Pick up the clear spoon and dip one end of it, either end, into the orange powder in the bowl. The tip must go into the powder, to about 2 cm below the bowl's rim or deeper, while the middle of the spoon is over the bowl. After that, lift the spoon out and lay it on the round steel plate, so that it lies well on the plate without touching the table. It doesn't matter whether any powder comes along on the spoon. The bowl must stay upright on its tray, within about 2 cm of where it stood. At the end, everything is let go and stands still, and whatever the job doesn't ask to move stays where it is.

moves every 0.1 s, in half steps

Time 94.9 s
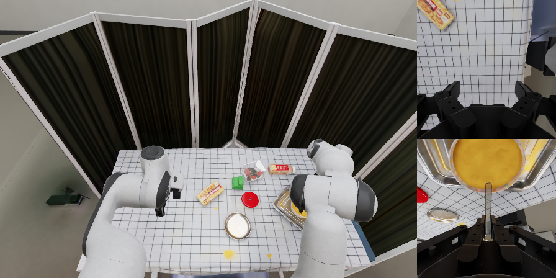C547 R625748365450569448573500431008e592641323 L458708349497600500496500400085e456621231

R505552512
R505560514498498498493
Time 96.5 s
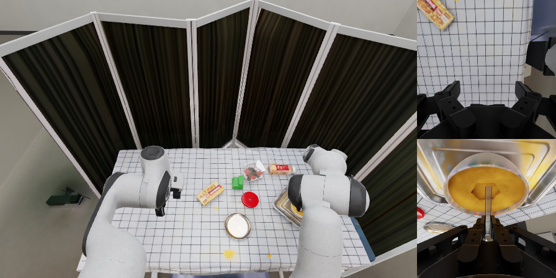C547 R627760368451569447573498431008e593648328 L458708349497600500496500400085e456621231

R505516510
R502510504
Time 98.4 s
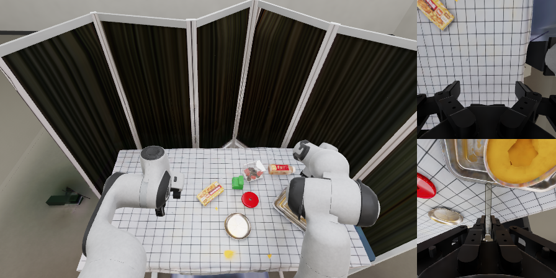C547 R609749367458576451579504438008e584632315 L458708349497600500496500400085e456621231

R424496458519488484493
R424496460521486484493
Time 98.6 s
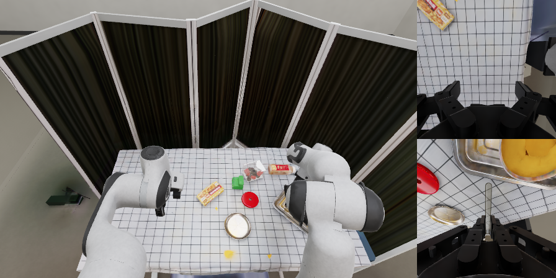C547 R603749365461579453581505441008e582628310 L458708349497600500496500400085e456621231

R418498461523486482493
R431496464519488484493
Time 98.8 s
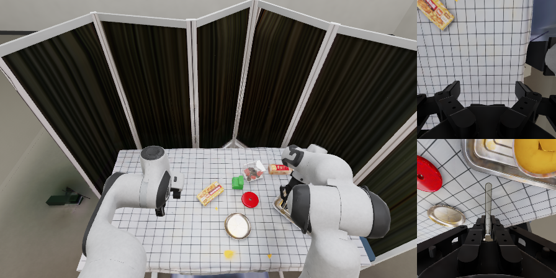C547 R598749364465583456583505444008e581625304 L458708349497600500496500400085e456621231

R423496464519488484493
R421496464523486484493
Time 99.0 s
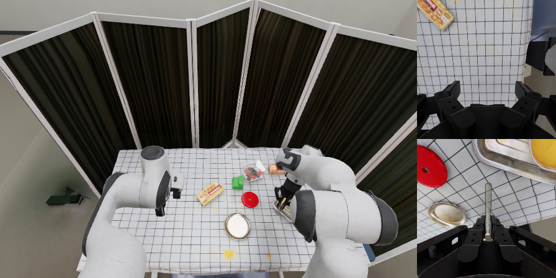C547 R592749363469585458585505447008e580622299 L458708349497600500496500400085e456621231

R413498465525484484493
R429498466521486486493
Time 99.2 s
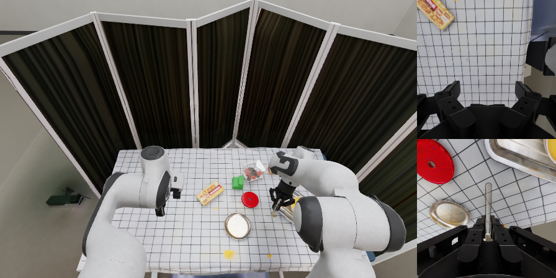C547 R588749363472588461586505450008e580620296 L458708349497600500496500400085e456621231

R425500466521486486493
R423502466523486486493
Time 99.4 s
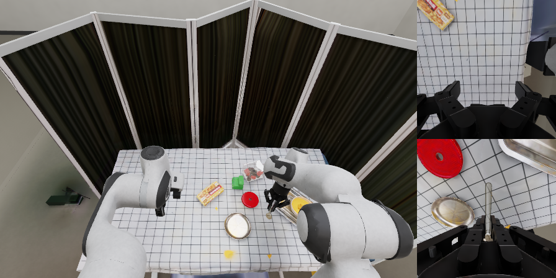C547 R580749361476591465589505454008e580618290 L458708349497600500496500400085e456621231

R415506469527484484493
R431504470521488486493
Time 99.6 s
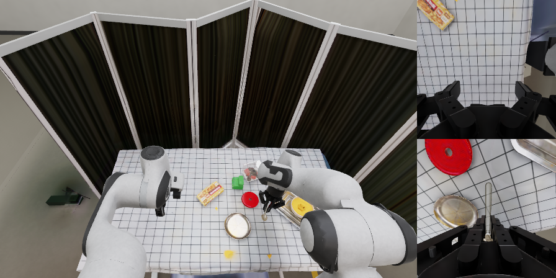C547 R576749361480593468590505457008e580617287 L458708349497600500496500400085e456621231

R427508468521486486493
R427514470523486486493
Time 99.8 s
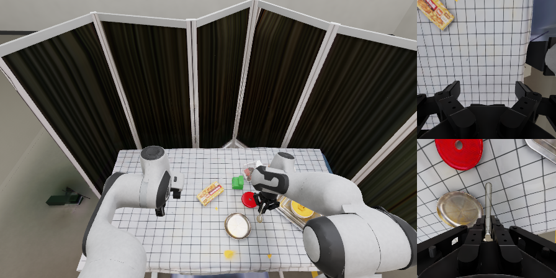C547 R569750359484595472592504461008e580616283 L458708349497600500496500400085e456621231

R419520472527484486493
R436516473523486488493
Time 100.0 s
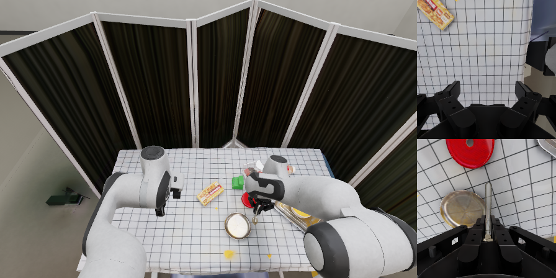C547 R563752359488597477594503465008e580615282 L458708349497600500496500400085e456621231

R436526473523486488493
R436534475525486488493
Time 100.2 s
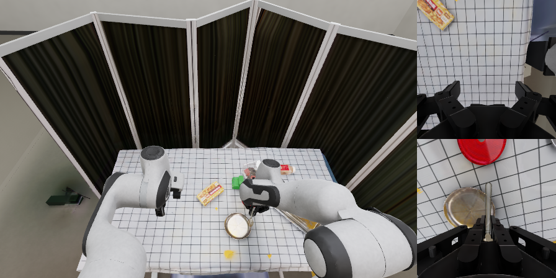C547 R558754358491598481595503468008e579615281 L458708349497600500496500400085e456621231

R430544476527484488493
R444536475521486490493
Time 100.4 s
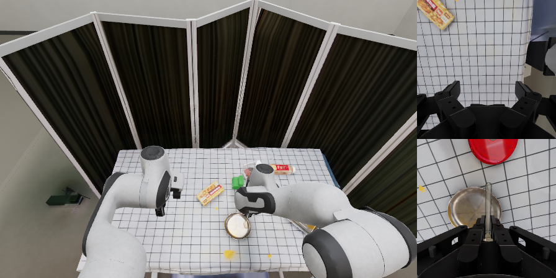C547 R553756357494599487596502472008e577615281 L458708349497600500496500400085e456621231

R454548478517488491493
R469556485513492491493
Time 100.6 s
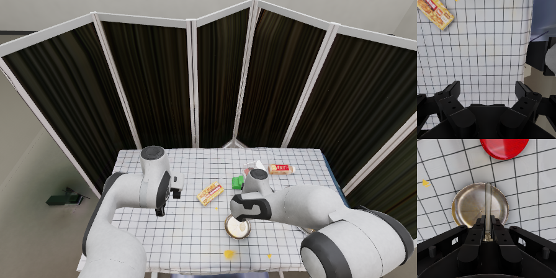C547 R549758355495599490597502474008e576615281 L458708349497600500496500400085e456621231

R477564490511494491493
R479564492509494491493
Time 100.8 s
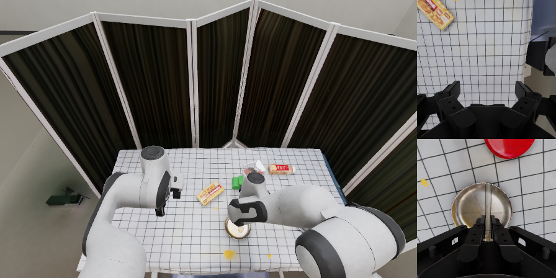C547 R547763355497600493597501476008e573616283 L458708349497600500496500400085e456621231

R481556492507496493493
R483548493506498496493
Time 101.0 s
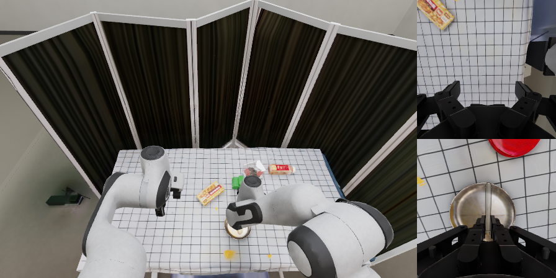C547 R546767355499600493598500478008e571617286 L458708349497600500496500400085e456621231

R486538495
R488532495
